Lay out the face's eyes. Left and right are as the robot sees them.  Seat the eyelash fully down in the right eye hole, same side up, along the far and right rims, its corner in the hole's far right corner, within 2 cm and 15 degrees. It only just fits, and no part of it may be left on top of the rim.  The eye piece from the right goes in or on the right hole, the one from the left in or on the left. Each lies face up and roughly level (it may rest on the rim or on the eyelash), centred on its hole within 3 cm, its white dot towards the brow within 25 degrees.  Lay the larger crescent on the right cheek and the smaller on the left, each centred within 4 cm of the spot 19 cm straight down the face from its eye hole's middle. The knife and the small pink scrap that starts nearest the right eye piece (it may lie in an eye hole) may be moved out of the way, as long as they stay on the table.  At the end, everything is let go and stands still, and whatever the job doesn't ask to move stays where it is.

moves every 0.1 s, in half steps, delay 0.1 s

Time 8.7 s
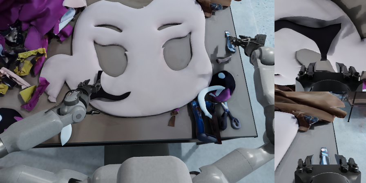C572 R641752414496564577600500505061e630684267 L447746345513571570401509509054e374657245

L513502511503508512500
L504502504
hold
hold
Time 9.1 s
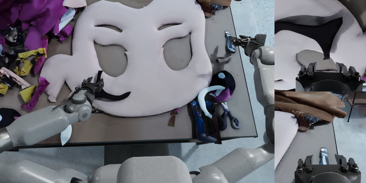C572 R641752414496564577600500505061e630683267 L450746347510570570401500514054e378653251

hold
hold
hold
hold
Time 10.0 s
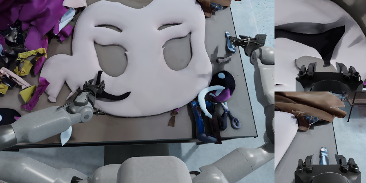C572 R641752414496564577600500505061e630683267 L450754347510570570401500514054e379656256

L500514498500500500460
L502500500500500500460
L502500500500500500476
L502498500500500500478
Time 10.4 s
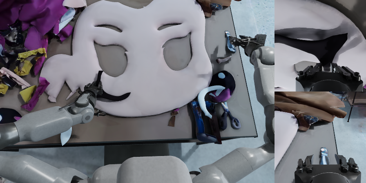C572 R641752414496564577600500505061e630683267 L450758347510571570401500514023e380657258

L500498500500500500478
L500498500500500500478
L500478502
L500456500
L512444503502508500490
L522448504502516500490
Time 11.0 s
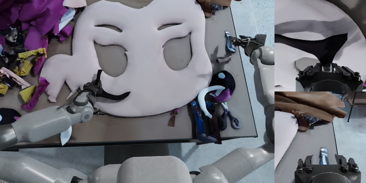C572 R641752414496564577600500505061e630683267 L450753347511571570401500515023e379655255

L543464509502534498490
L559478514502550498490
L563494515500558500490
L567498517500562502490
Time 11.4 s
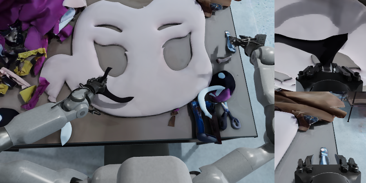C572 R641752414496564577600500505061e630683267 L462747348532570564410501544023e378654252

L566502519500564502490
L568502522500564502490
L566502523500562502490
L570500524500564500490e552504580
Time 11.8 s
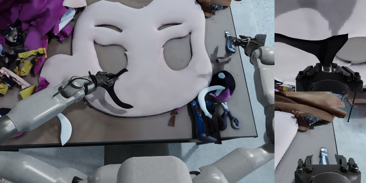C572 R641752414496564577600500505061e630683267 L478747350558571541441501581024e383653260

L569500528502564500490e563512587
L569500530502564500490
L565504527502558500490
L559508529502552500490
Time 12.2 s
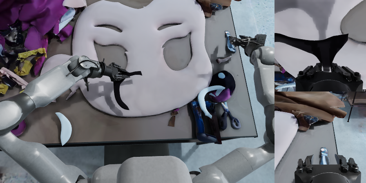C572 R641752414496564577600500505061e630683267 L494747353570570509486501599024e396655277

L540526522500536502490
L526540519502522502490
L507548511500510500490
L502548504
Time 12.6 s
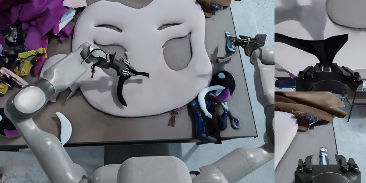C572 R641752414496564577600500505061e630683267 L502753356570571492510500599024e409660289

L498528502500500500514
L498510500500500500514
L500498502502500500512
hold
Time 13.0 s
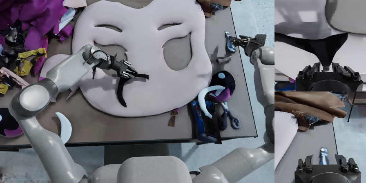C572 R641752414496564577600500505061e630683267 L502757356570571492511501599034e410663291

hold
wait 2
R491498487499492494500 L500480500
R485494476498484486500 L500460500
R473488455497470474500 L494442497498496500500
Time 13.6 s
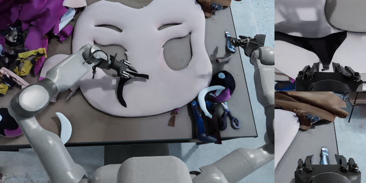C572 R640752412495564576600497509061e631682265 L502755356570571492511500599036e409662290

R466484440498460464500 L490436495498494500500
R459480429496454459500 L470448479496482504500
R456480425496452459500 L452460463493472507500
R452476424497452457500 L430480440489462509508
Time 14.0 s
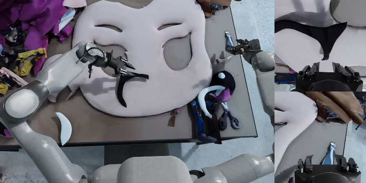C572 R633749400491569572588471538061e635680256 L497744354569572498501502600036e404655283

R454478425497452457500 L421492429487456511508
R450476426497452457500 L416500418485454510509
R452476426497452457500 L418498419487454511505
R448478426497450457500 L418500421487452511508
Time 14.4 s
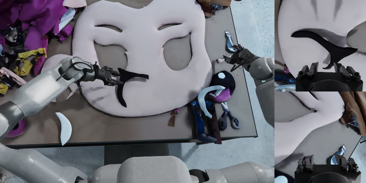C572 R625746385491575566555449566061e639680244 L480742343562578514468509594045e388648263

R450480424499450458500 L420498421487452511506
R448484424499452458500 L420498421487454511508
R446486424496452459500e511534457 L420498423489454511505e474486387
R442488423496450459500 L417498427489454511507e490474390
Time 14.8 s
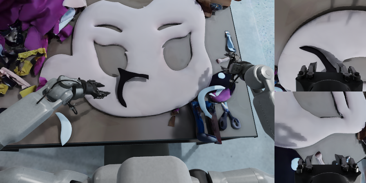C572 R616744369493580560510441580061e642685235 L462741328548584526436513575053e377649240

R446488424499452458500 L412500426487452513505
R442496419499452458500 L414500426487452511508
R440502419496452459500 L417500427489452511506e533448399
R441506417496452461500 L415498428489452511508e567416405
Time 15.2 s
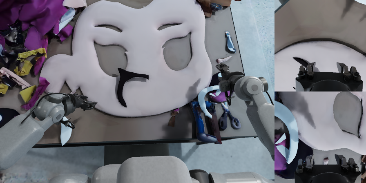C572 R606743353500583555463449578061e643694229 L444741314531589533413513547061e377644218

R441510417498454460500 L407498429489452513505
R442512421498458464500 L409500432487450513507
R444514425498458466500 L411500430487450513505e601422439
R462510446497470474500 L416498437489456511507e606426453
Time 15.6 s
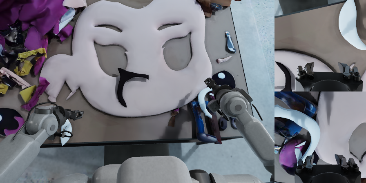C572 R596745337507584554428467561061e642702225 L427741300511594532401508512069e391629202

R468510458498480484500e499504488 L424500441489458511505
R486504480499490492500 L444500456493468507505
R495504491 L461500470495478506500
L482500484498490502500e530484497
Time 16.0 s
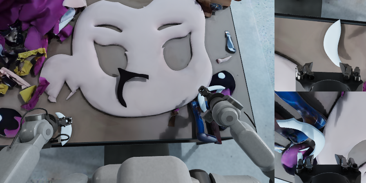C572 R591746331509584554418475552061e642704223 L413740290498596527401501486075e407619196

L492500495e520488504
hold
hold
hold
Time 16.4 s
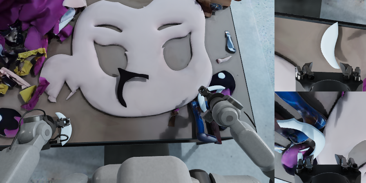C572 R591746331509584553418476552061e642704223 L412740288496596527401501483076e410617195

hold
R500524498
R500548498
R497564494
R499564492
R499540494500500502460
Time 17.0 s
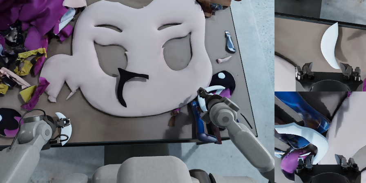C572 R591754331509584554418476552061e642706221 L412740288496596526401501483076e410617195

R497518494500500502460
R496504498500500500460e502486496
R498502500500498500468e502484500
R498502500500498500473
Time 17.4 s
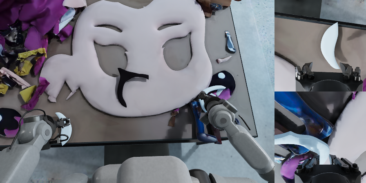C572 R591757330509584554418475552027e642707219 L412740288496596526401501483076e410617195

R498502498500500500473
R498500500500500500473
hold
hold
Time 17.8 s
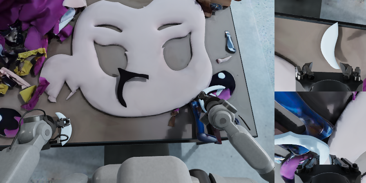C572 R591758330509584554418476552027e642706219 L412740288496596526401501483076e410617195

hold
hold
hold
R500478500
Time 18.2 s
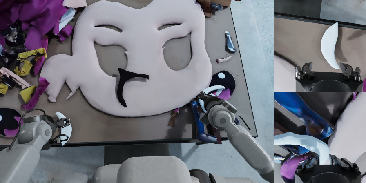C572 R591758330509584554418476551027e642706219 L412740288496596526401501483076e410617195

R500456500
R495442513
R485442525502504498490
R461462548503508494490
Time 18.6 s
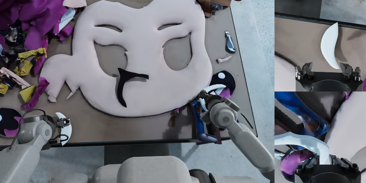C572 R589751331508585553418475552027e642701224 L412740288496596526401501483076e410617195

R438480568503508490490
R415498581502506484490
R404506590500508482490
R404512586500506484490
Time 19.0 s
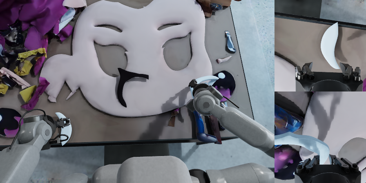C572 R577747344516583554423476560027e636674247 L412740288496596526401501483076e410617195

R411514579502504486490
R438530552499504490490
R458544532
R483552512
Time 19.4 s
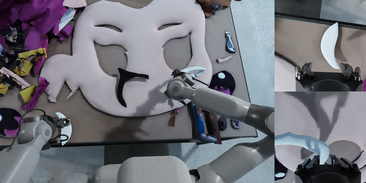C572 R562751357524581553424481563027e618659273 L412740288496596526401501483076e410617195

R496552504e483506522
R502532498500500500522e491500509
R504510498500500498522
R502498500500500500519
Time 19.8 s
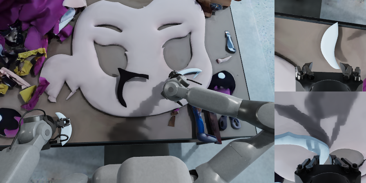C572 R561759358525581553424482563035e615660278 L412740288496596526401501483076e410617195

R500496502500500500506
hold
R502496502
hold
hold
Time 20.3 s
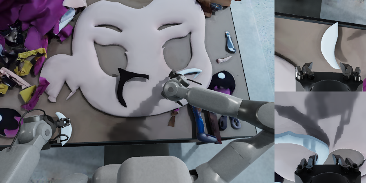C572 R561759358525581553424482563047e615659278 L412740288496596526401501483076e410617195

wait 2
R500478500
R500458500
R492440503499502506500
R486438502497504510500
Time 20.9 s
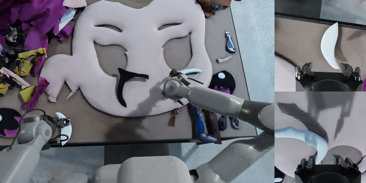C572 R561754358524582552424483563047e615658276 L412740288496596526401501483076e410617195

R465448504491512525500
R447464502484518538500e505496492
R433480503478524550500e504510500
R427488506476526554500
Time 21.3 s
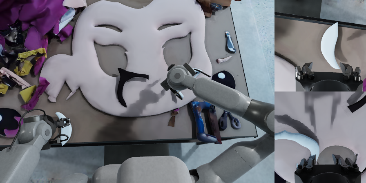C572 R552746356511590541435475572047e617657274 L412740288496596526401501483076e410617195

R423498504474526557500
R425506502472528557500
R425508502472528557500
R425508504474526557500
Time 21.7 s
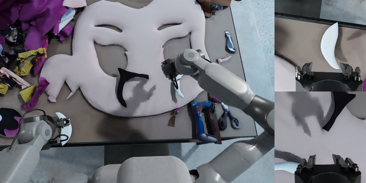C572 R536745356479595524462469587047e618664276 L412740288496596526401501483076e410617195

R423510502472526555500
R424510500472528555500
R420510499472526555500
R418512497472526555500
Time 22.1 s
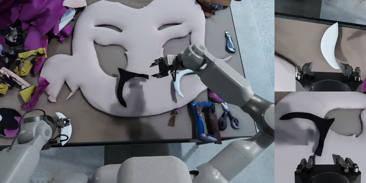C572 R518745356446583514491478597047e621675278 L412740288496596526401501483076e410617195

R422514497472524549500
R428516494475520546500e504548504
R446514496482516534500
R466514496485512523500
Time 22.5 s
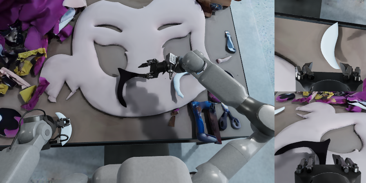C572 R503746356422562512511495599047e622685279 L412740288496596526401501483076e410617195

R482508496493504511500
R494506497
hold
hold
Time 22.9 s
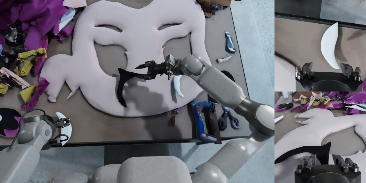C572 R499747355418556512515500599047e622689279 L412740288496596526401501483076e410617195

hold
R498524500
R500548500
R500564498
R500564496
R500538496498502500460
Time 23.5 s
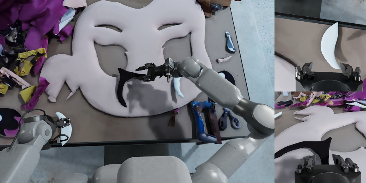C572 R499755355418556512514500599047e622691279 L412740288496596526401501483076e410617195

R500518498498502500460
R500504500500500500463
R500502500500500500481
R500502500500500500481
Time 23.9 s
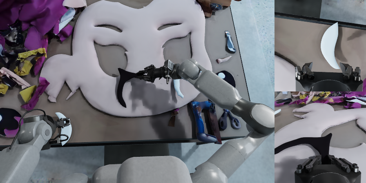C572 R499759355418556512515500599020e621692280 L412740288496596526401501483076e410617195

R500502500500500500481
R500480500
R500460500
R507444507500504500490
R517442512502508500490
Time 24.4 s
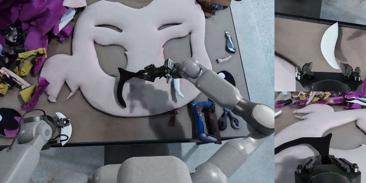C572 R499755355418557512516501599020e622691279 L412740288496596526401501483076e410617195

R543460527502520500490
R566478541502530500490
R591494552502540500490
R604500558502546502490
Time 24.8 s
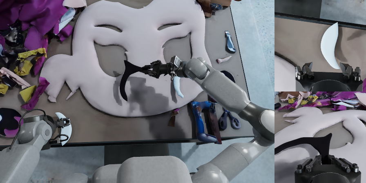C572 R509749361422557526531500595019e627690273 L412740288496596526401501483076e410617195

R610504558500548502490
R611508556500546500490
R609504556500546500490
R609506556500548500490
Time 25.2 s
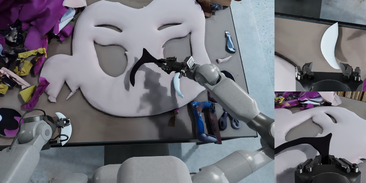C572 R530750374434556550561500579019e633691263 L412740288496596526401501483076e410617195

R609506556500548500490
R605508554500546500490
R604506558500546500490
R604508558500546502490
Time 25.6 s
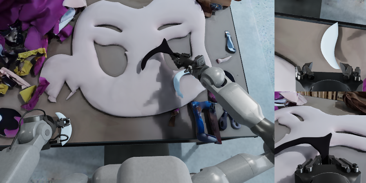C572 R552751386455556570584500554019e635692258 L412740288496596526401501483076e410617195

R602506557502546502490e497492508
R601508555500544500490e492490517
R580506545500536498490
R560502539502528500490
